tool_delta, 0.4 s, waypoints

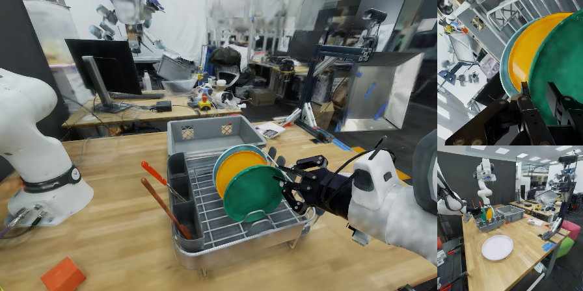R 163 299 330, -46 37 81, -49 65 -58, 25. Camera 496, 1 54 84, 100 -2 0

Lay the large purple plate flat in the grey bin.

R504459443511519506501
